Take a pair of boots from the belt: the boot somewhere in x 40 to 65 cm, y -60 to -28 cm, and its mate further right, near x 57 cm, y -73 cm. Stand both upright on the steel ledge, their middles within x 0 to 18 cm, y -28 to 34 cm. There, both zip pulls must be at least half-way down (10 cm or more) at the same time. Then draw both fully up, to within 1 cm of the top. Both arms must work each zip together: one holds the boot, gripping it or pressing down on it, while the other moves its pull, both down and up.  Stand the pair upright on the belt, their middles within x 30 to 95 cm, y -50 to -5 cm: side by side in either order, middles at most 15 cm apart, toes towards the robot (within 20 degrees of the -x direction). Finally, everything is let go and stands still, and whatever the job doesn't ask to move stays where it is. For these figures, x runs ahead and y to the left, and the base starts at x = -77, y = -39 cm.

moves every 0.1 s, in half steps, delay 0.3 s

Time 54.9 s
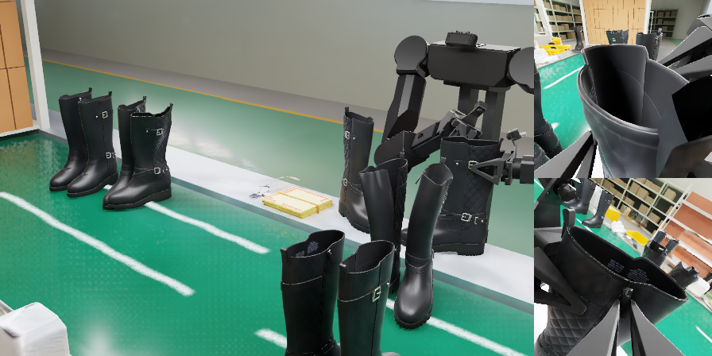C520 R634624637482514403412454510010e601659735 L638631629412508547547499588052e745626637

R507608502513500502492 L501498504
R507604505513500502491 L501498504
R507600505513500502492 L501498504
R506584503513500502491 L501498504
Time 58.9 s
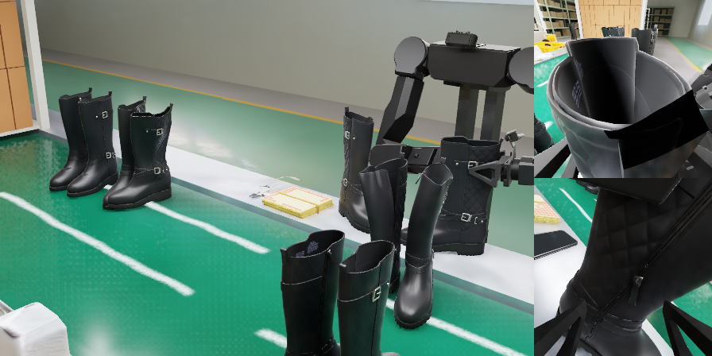C520 R638655643496523403412454493075e595662752 L639632631414508551551498586074e747625638

R455452620497478467500 L605514526498478489500
R441456616500486462500 L584518589496474487500
R443464615505488461500 L551508657496486490500
R443470615507490464500 L521490668495488494500e589474597
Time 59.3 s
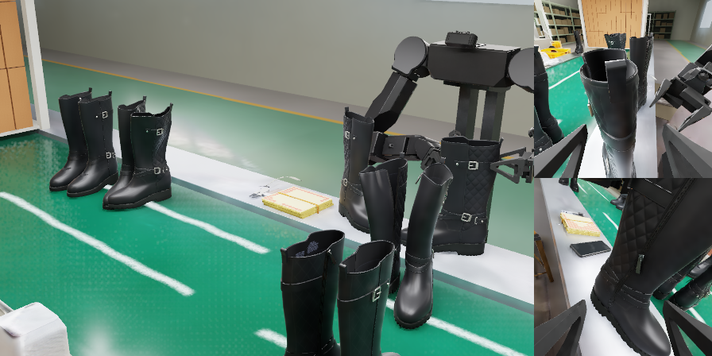C520 R633649664524520405410469470075e577655771 L655629623408508539539499592074e758620644

R433466607503492473500 L469474661e533502548
R429470606504494480500 L428468644499506499500
R418474597503498492500 L403462629500508506500
R415474591 L401462630504512507500
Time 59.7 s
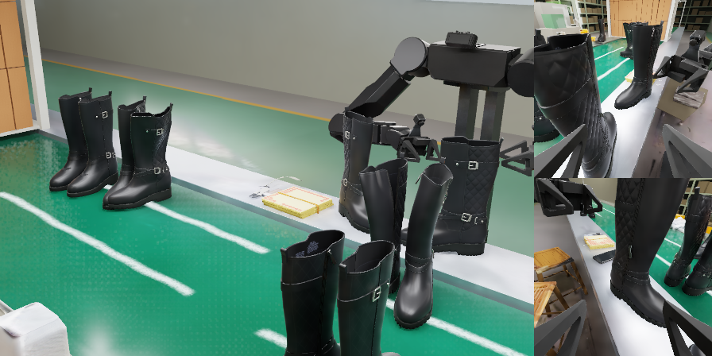C520 R620642687538514409408499461075e564637798 L658630650404517524525500597074e772620658

R412476588 L400464622503510506500
R411478586e493356587 L400462620501508507500
R407484584506502503500e502352574 L395460614490504509500
R401488581506504503500 L391460606480498510500
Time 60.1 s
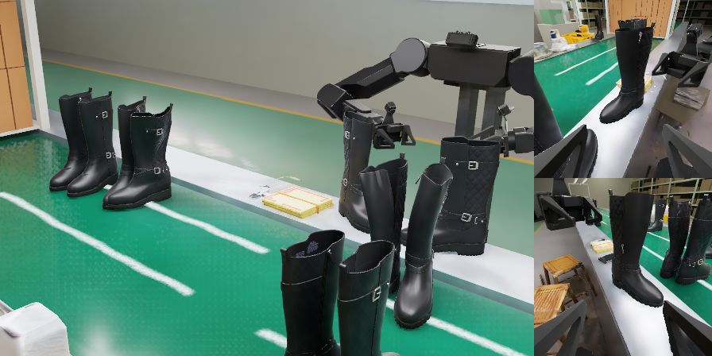C520 R605636702540511409408501460075e558615816 L640626666405518524524501597074e760633657

R386492571508506506500 L392460592465490512500e304608540
R378494559510506505500 L394468582455486513500e309584554
R378492529504508504500 L397474574461484511500
R378492508504510504500 L401488560463478504500
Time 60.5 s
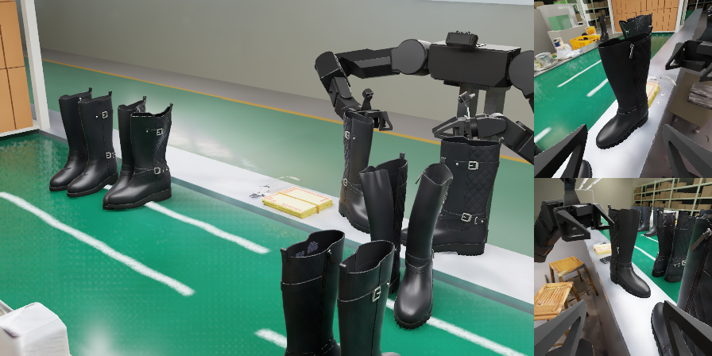C520 R586629720542511410409502458075e558588828 L616620682402518508512526596074e724656661

R397486493500510506500 L413502549477478499500
R410488487498510504500 L425508549490480498500
R442492490 L449512533496484498500
R454494491 L463516534504492496500
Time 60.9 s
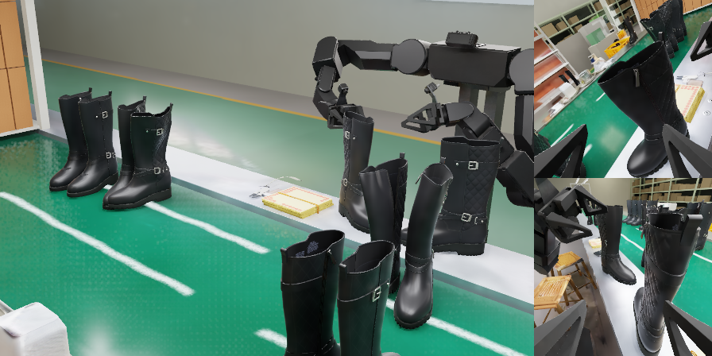C520 R569628723539514409408501461075e559580830 L600617690402513487495548587074e699665670

R475496496 L484518518502494496500
R486498496 L492516521504502496500
R494498497 L499516514
R494498497 L498514513
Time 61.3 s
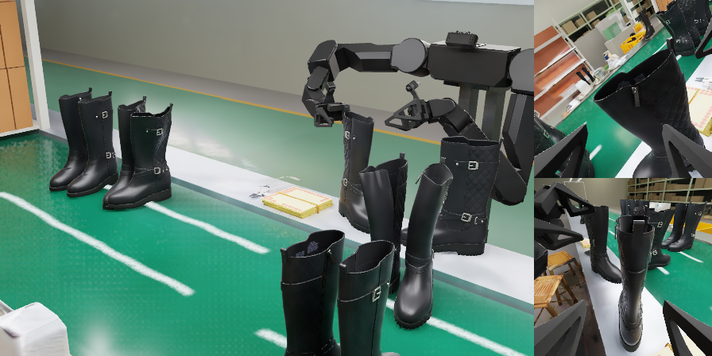C520 R561627722537514408407501462075e559583830 L593616692404512476485551585074e688667678

R494498497 L499512511
R494498497 L499514511
R496498498 L498510510
L498506507
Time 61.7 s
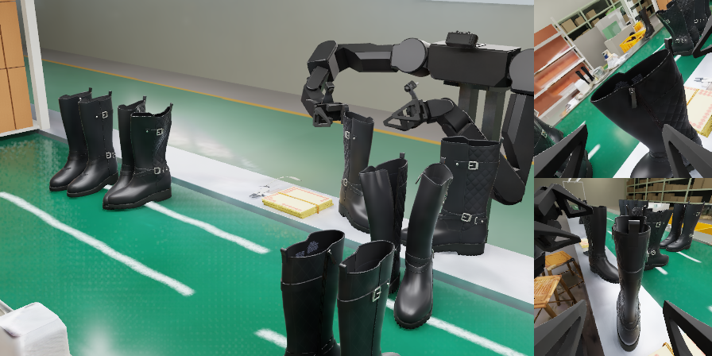C520 R561627722537514408407501463075e559583830 L593617692404512476486551585074e688668679

hold
hold
hold
hold
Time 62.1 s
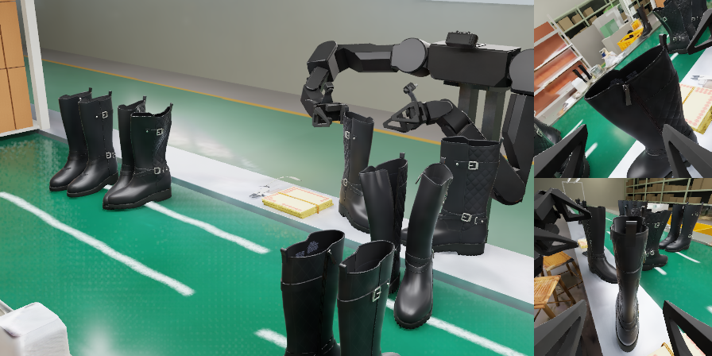C520 R560627722537514408407501463075e559583829 L593618694404514477487551585074e688668680

hold
R505500476500500500526 L483500499500496500460
R511502452500500500526 L468500497500490500460
R524500422494498500515 L449502497500488500468
R533502408 L439504496500488500488e446484500
R538500414 L444506492499490499500e451480482
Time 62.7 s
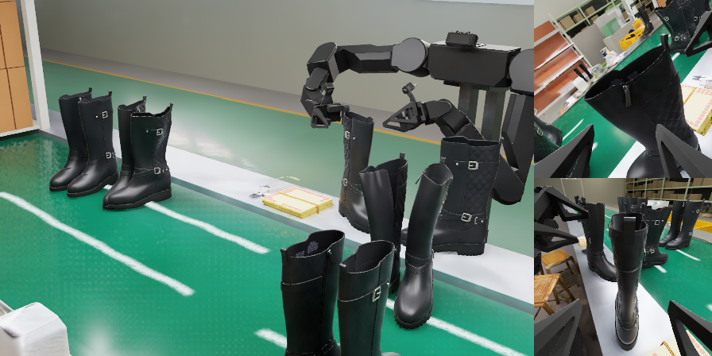C520 R561628717537515408407501463098e558589827 L590619693405514473484550585040e686668681

R539502430 L448500488494496500500
R530508456 L462494485
R526502469 L474494486
R518502487 L485490487e483482467
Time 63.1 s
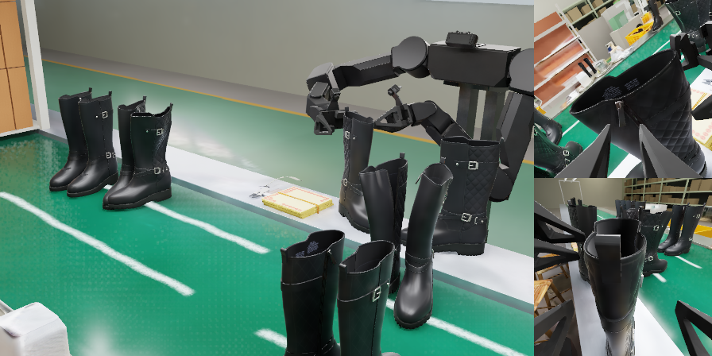C520 R564630701535514408407500464100e555604819 L580621693406515468479549584028e679667683

R516500497 L493486490e487484468
R513500502 L496486493493500501500
R513500502 L499494493
R513500502 L500494492
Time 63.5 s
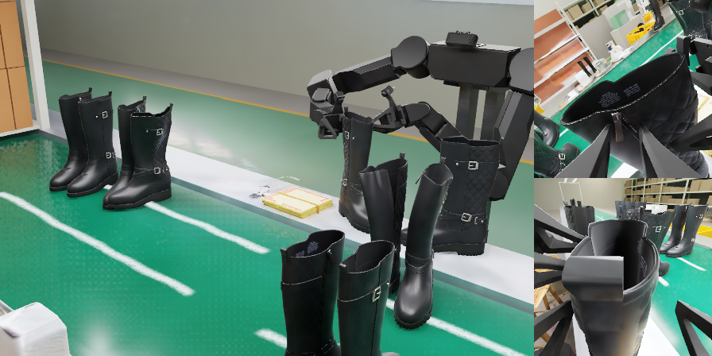C520 R566630696536513408407501464100e554608815 L577620693406514468478548585028e676665682

R513500502 L499494493
R511500503 L499494493
R507498502 L500496492
L500500494
L502500496
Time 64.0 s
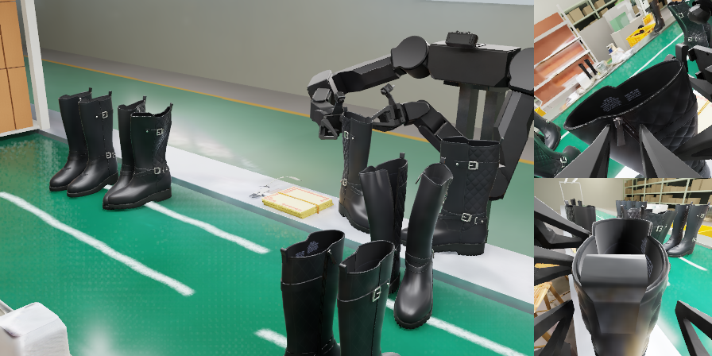C520 R567630696537513408407501463100e554608815 L576619692406513468478548585028e675664681

hold
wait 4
R500500500500500500460 L500498500500500500473
R500500500500500500460 L500498500500500500473
R500500500501500499460 L500498500500500500486
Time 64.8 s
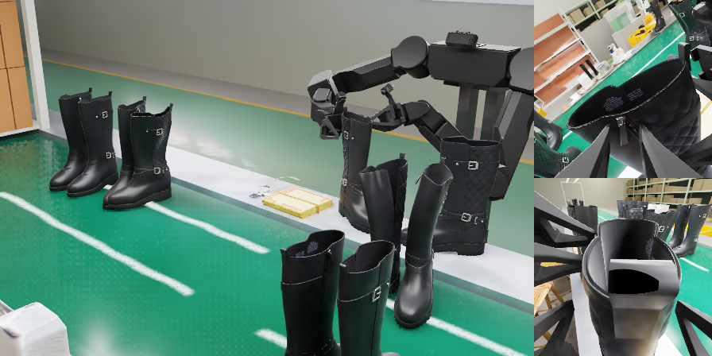C520 R568630697537513408407501463100e554608815 L576619692406513467478549584028e675664680

R500500500501500499460 L500500500500500500492
R501498501500500500460 L500498500500500500492
R500498500500500500460 L500500500500500500492
R501498501500500500460
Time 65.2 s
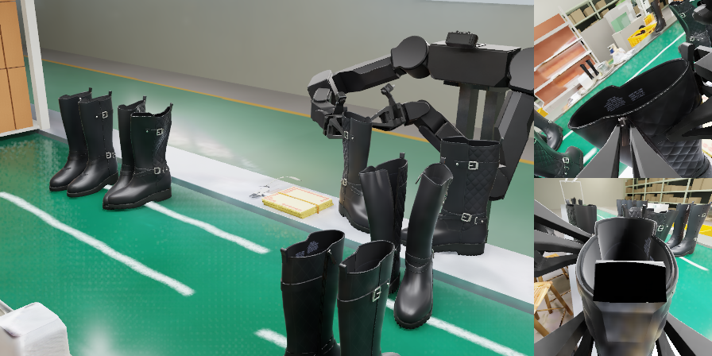C520 R567630696536514408407501463049e554608815 L577619692406513467477549584009e675664680

R500498500500500500460
hold
hold
hold
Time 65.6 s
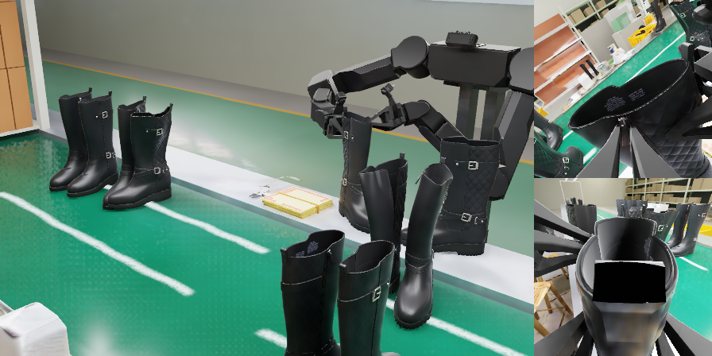C520 R567630696536514408407501463049e554608815 L577619692406513467477549584009e675664680

hold
L500520500502500493492
L499542501504500486492
L497564500505500487492
L496584501502500490492e533508492
L496600501502498490492e541510492
L494600503498500489492
L494600503501500489492
L496600504501498489492
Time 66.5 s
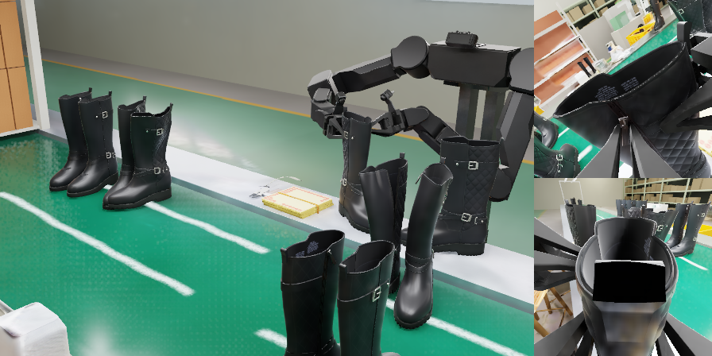C520 R567630696536514408407501464049e554608815 L576627692406514468478548585009e679665679

L496596504501498489492
L494592503501498489492
R503498500 L494576503499500490492e513502499
R504498502 L494564503499500490492e507498496
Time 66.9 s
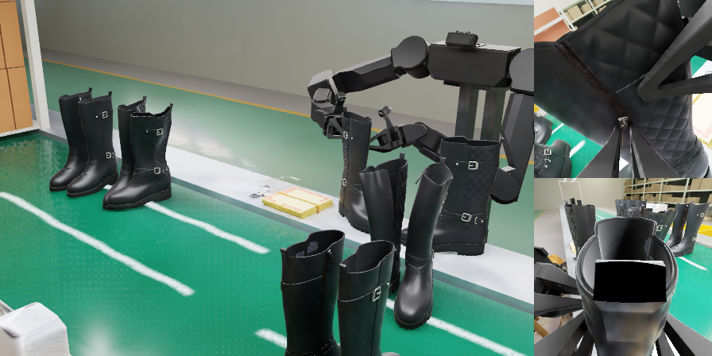C520 R567630696536514408407501464049e554608815 L576642692406514468478548585009e685667680

R504498502 L497544503499500490492
R504498502 L497530503500500492492
R504498502 L497522503500500494492
R504498502 L497520503
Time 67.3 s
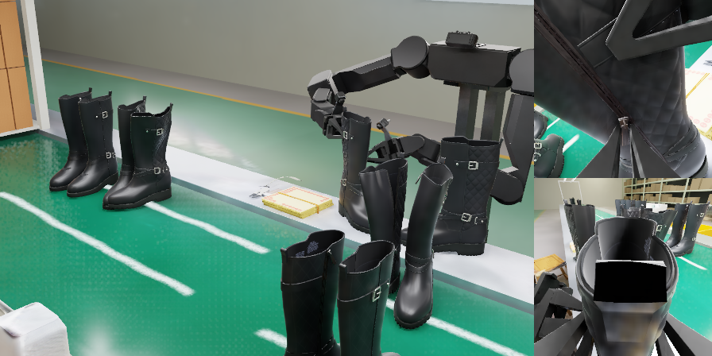C520 R567630696536514408407501464049e554608815 L575648692407516467479548585009e687668680

R504498502 L497520503
R504498502 L499518501
R506498500 L499518501
R504498502 L499518501
R504498502 L497518500
R503498500 L497518500
R503498500 L497518500
R503498500 L499518501
R504498499 L499518501
R504498499 L497516500
R503498500 L497516500
R503504500 L497516500
R503512500 L499518501
R503516500 L499500501
R500520500 L499482501
R497520500 L500462500500500500492
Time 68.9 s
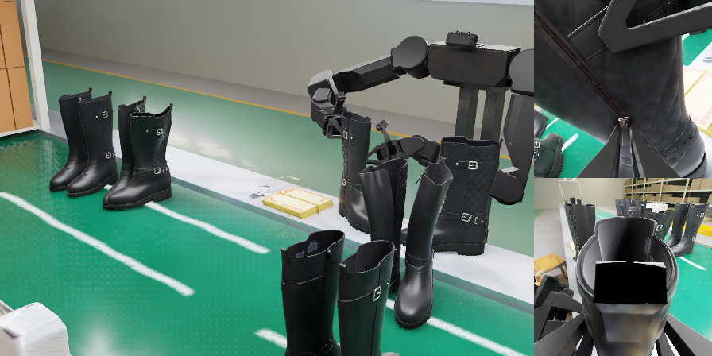C520 R567630696536514408407499464049e554608815 L575649692407516467479549585009e687668680

R496520498503504494490 L497442500
R493520498503504494490 L497426500500500508492
R493520498503504494490 L497420500499500511492e467482476
R493520498504504496490 L499420499499500511492e467482473
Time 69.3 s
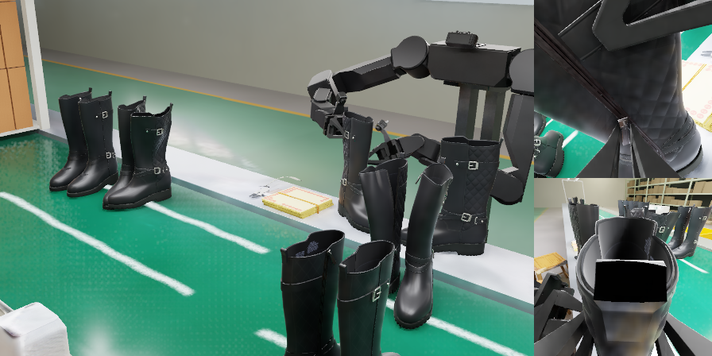C520 R568630697537513408407498462049e554608815 L576648692408522468482550585010e686667679

R493520498504504496490 L497414500498502513492
R493520498504504496490 L497414500498502513492
R492518500504504496490 L499412499498500513492
R494516503 L499408499499500514492
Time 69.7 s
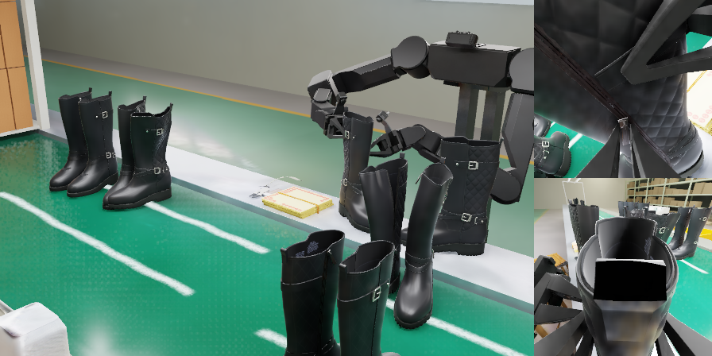C520 R568630696537512408407498462049e554609815 L577641692408522467482550585010e683665676

R500514503 L499404499501500516491
R499514501 L499390499501500518491
R499514501 L497374500500502524491e447468475
R497506503 L497370500501502528491e448468472
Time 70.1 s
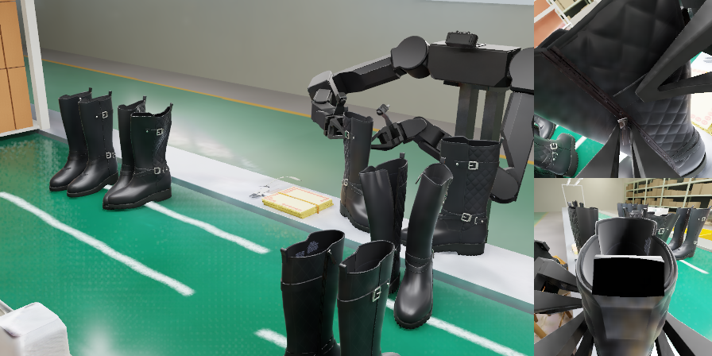C520 R568630696537511408407500463049e554609815 L577637692409525467484552584010e679663673

R498498504 L498368504499502531492
R500498506 L498414504499502520492
R497502506 L500454503499502511492
R496502504 L500462503501500510492
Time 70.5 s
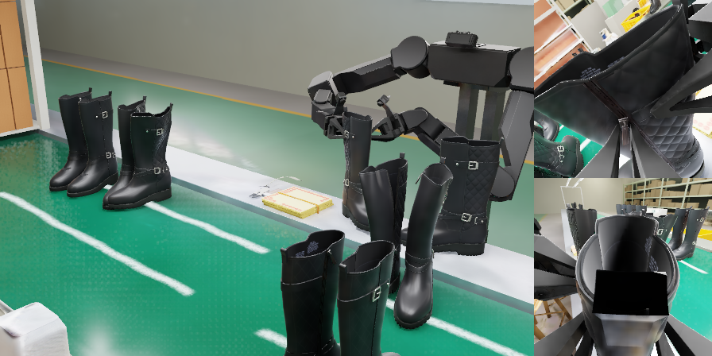C520 R567630696536511407407501464049e554610815 L577625691408519467481551584009e675660670

R496502504 L501462501501500510492
R496502504 L500464503501500510492
R496502504 L500464503501500510492
R496502504 L500470503501500507492
R496502504 L499480501
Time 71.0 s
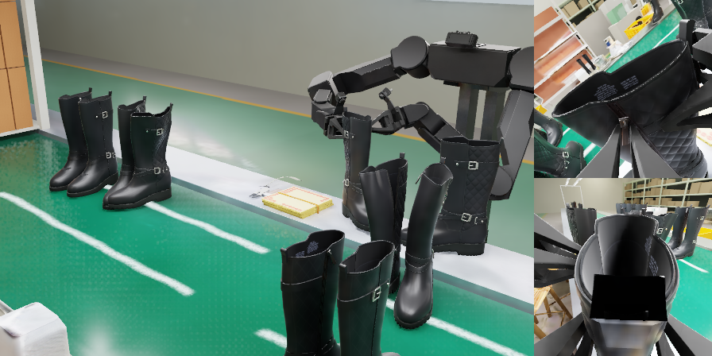C520 R568630696536511407407501464049e554610815 L577623691407518467480551584009e673659669

R496502504 L499488501
R496502504 L500496500
R496502504
R496502504
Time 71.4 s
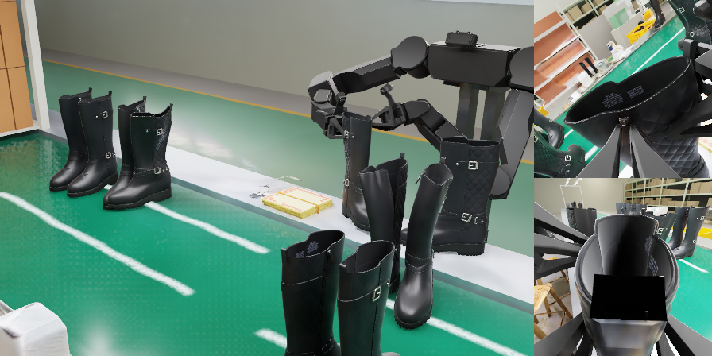C520 R568630696536511407407501464049e554610815 L577619691407515467479550584009e672659669

R496502504
R496502504503500503527 L500500500500500500540
R496502504503500503527 L500500500500500500540
R494502503503500503525 L500502500500500500540
R485484498498504504507 L500504503500502500539
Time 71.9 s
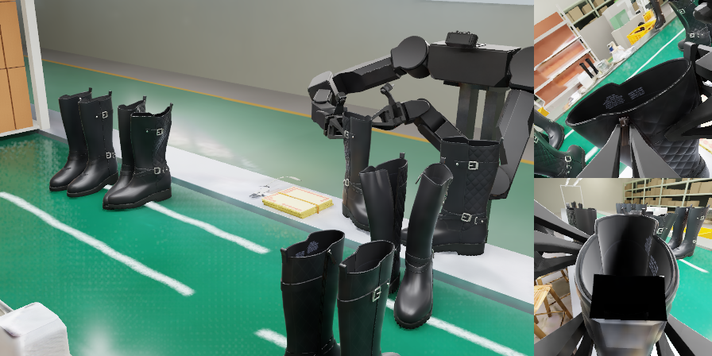C520 R569631696537513408407502463060e554610815 L577619692407514467478550584026e672659669

R483480496497504506500 L500506503500500497526
R489484499 L501506501500500497512
R490484498 L500504503
R493486498
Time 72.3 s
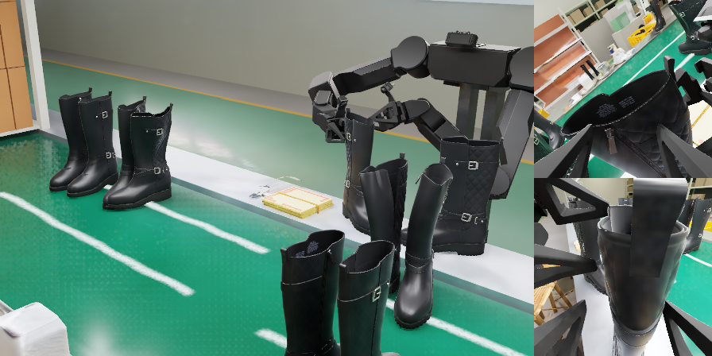C520 R569633697538515408407503462075e554610815 L576618691406514467478550584074e671659669

R496490498 L500504500
R497494500 L517502506500510500500
L533498513500520500500
R492494521 L567492515500532500500
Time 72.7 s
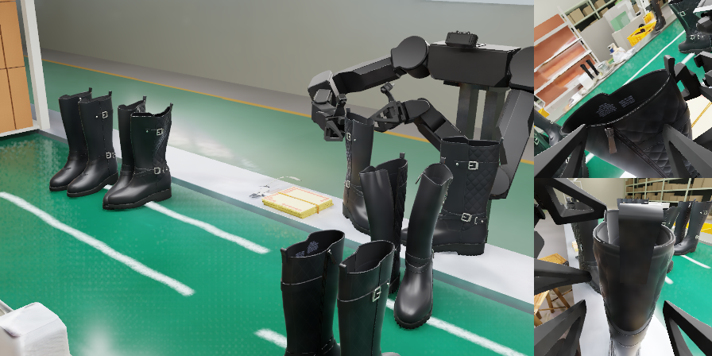C520 R568632697537514408407502463075e554609816 L576618691407514467478550584074e673659668

R482490543 L589494511501542499500
R480496583 L612492490513538502500
R489504607 L623494469524534503500
R546520604509496498500 L626508448531522499500
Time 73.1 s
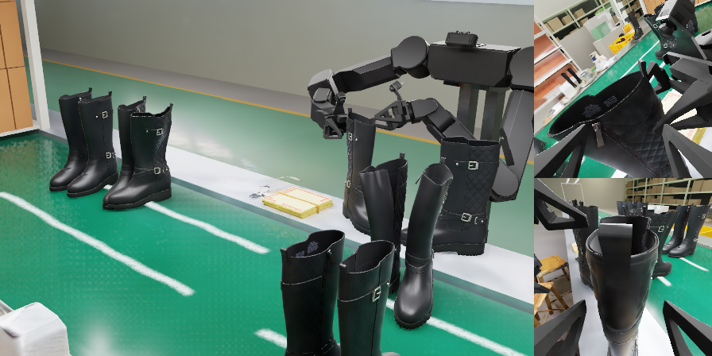C520 R566628700537512408407499463075e555603819 L586619698402516493501546589074e683657661

R598522584507494499500 L623528439536512492500
R646534535505490493500 L618532439540512491500
R660546500506488492500 L615532433537510490500
R648548454498490489500 L610532419523504490500e690392489
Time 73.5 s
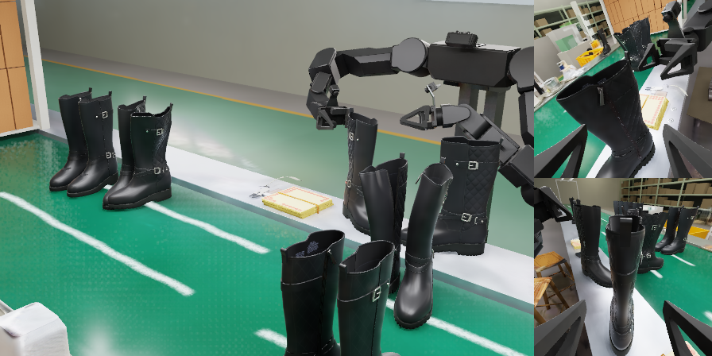C520 R567629718533513406406496466075e558590828 L608619693403514519522523595074e712650648

R638552431498492486500 L606532417513500491500e671376500
R621548416496496487500 L596530407506496492500
R615544419496496490500 L592540396498494489500
R610540416495496491500 L591538392496492490500
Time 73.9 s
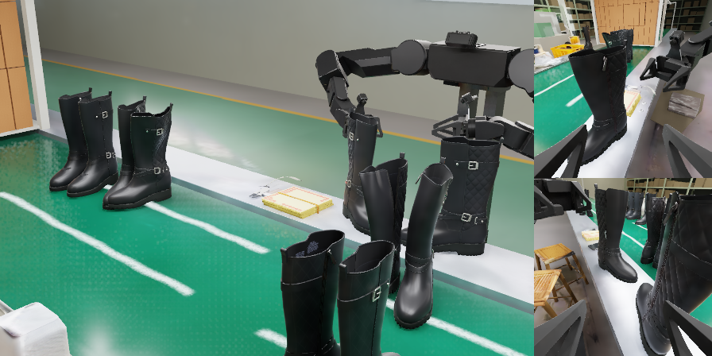C520 R591640712536517408407497463075e560601825 L630621682406509532532500595074e747631644

R611540414496496493500 L594538395495492488500
R602536404495504507500 L594536395496494487500
R591528395494510517500e577636389 L594536395496494487500e502318485
R584510388490518528500e588624376 L576532379495492488500e484362482
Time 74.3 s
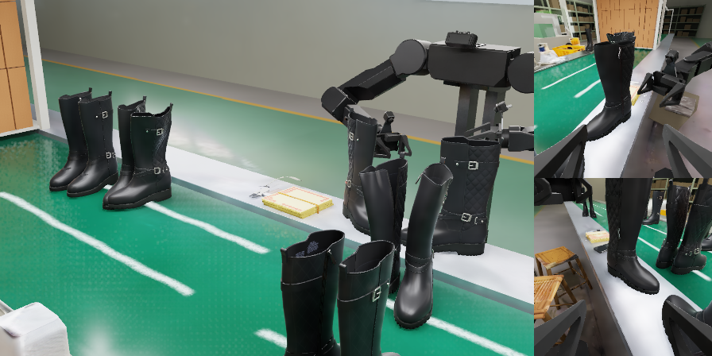C520 R612649696537515408408497462075e566633811 L648625665405508531531500595074e766601643

R576498384488526541500 L561528374496494487500
R577494392491524538500 L530506367493492495500
R571496391491526532500 L513506372495490494500
R556508411498526521500 L495486385494488503500e522596518
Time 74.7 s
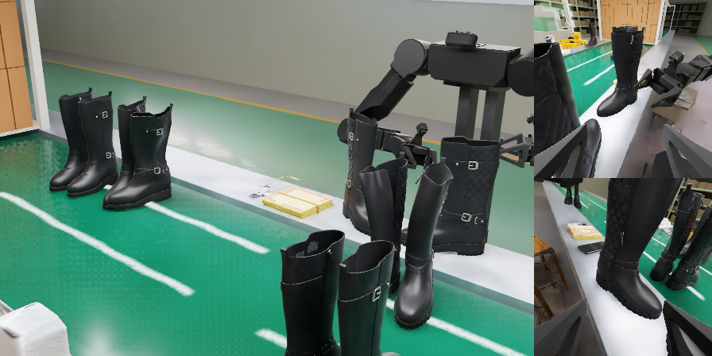C520 R625651675518516403408469478075e580656789 L664628647406511532532499595074e768578642

R551518426502524509500 L493486401494488505500e513594515
R532516452504520504500 L499492431500490506500
R531522469506512497500 L501500450500494500500
R522518488503506497500 L500496470
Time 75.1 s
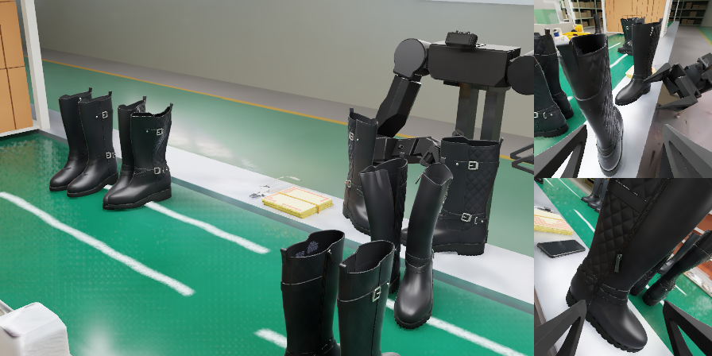C520 R634648657494511401413450500075e596666768 L665627629405514529530501596074e770584643

R520520495504500496500 L501502483
R520518501504498496500 L502504493
R518514502504498496500 L502504493
R518514502504498496500 L502504493
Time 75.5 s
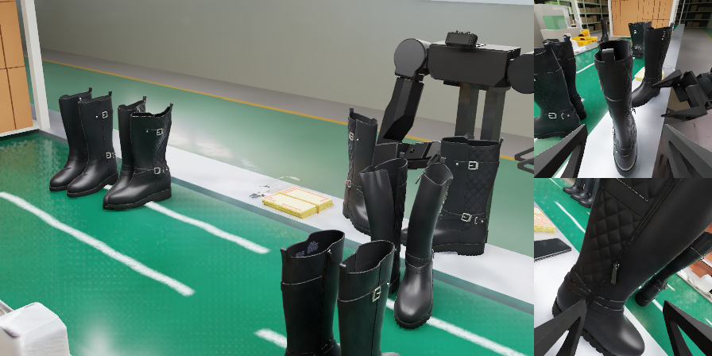C520 R635649653487511401414450505075e602668762 L664627623405514527528502596074e770591643

R518512502 L502504493
R514510501 L502502496
R507504499
R504502499
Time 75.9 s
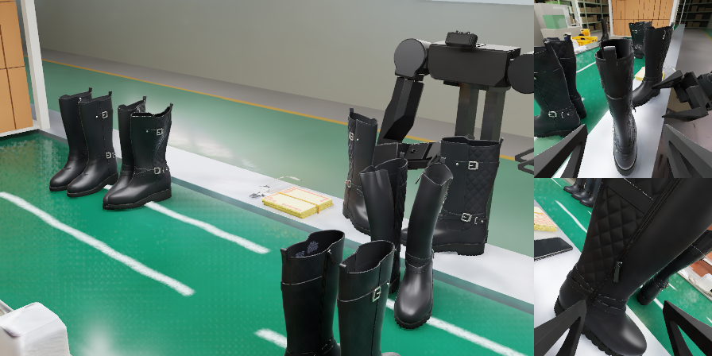C520 R636650653488512402413450505075e603668763 L665627623405514527527501596074e770591643

hold
hold
hold
hold
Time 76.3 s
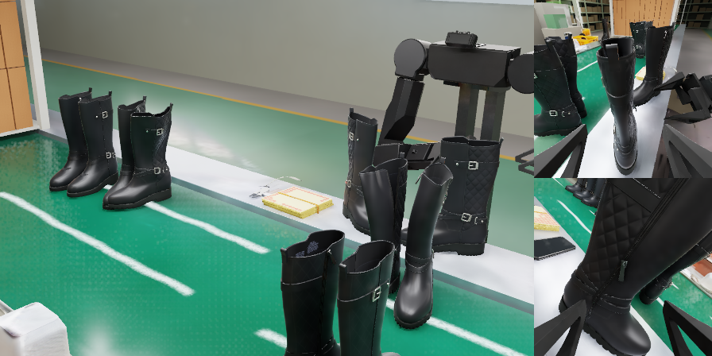C520 R637650653488513402413451504075e604669763 L665628622405515527527501596074e770591643

R499502484500504500460 L477504502500500500526
R499504466500508500460 L453510502500500500526
R497506446501512501467 L422508512501502504515
R490502436500514503487 L406512516
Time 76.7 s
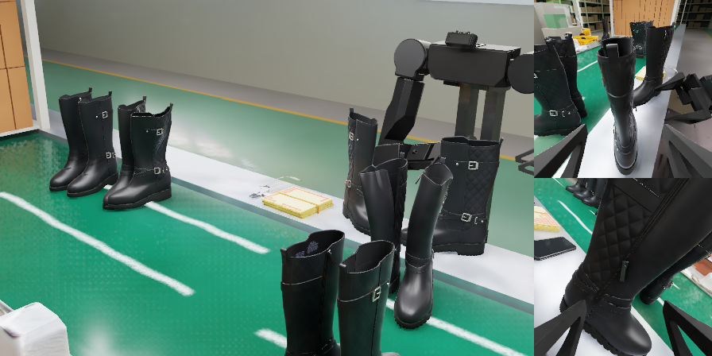C520 R637651652488513402413451504062e606669761 L664629622405516527527500596085e768595643

R483500437498512504500 L411504522500504506500
R476496444497508506500 L425500525500504506500
R475494458498506504500 L451500518
R477494469 L465496518
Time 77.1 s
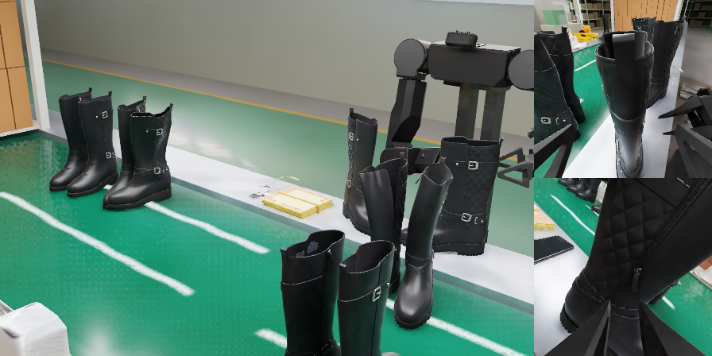C520 R639654643482515403412453509027e611669754 L647632625405515527527500596099e761608640

R482488481e478486476 L484496512
R484490488e477488483 L492492512
R489488491497498506500 L498492510
R490492495 L498492510
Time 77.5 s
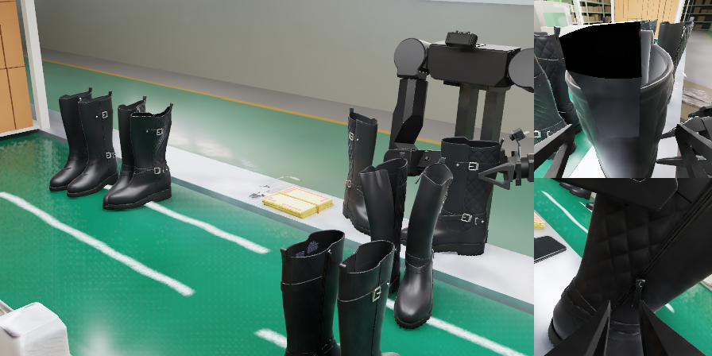C520 R637655637479516404412453512028e612668749 L640633626405514526527499596099e756615639

R489492497 L498492510
R487492498 L500492508
R490494498 L500494506
R492496500 L500496503
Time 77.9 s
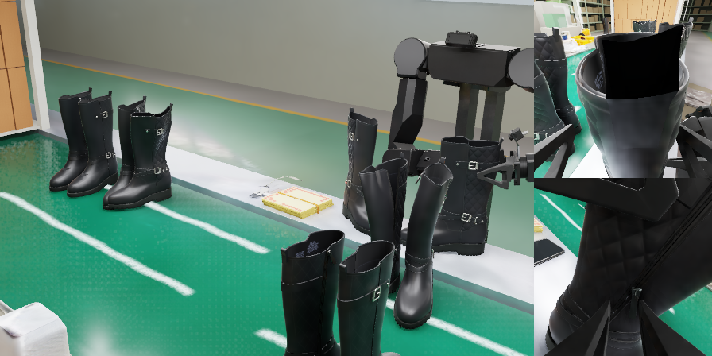C520 R637654636479515403412453512028e611667748 L640633626405514527527500596099e756615638

R497496500 L500496500
R497498500
hold
hold
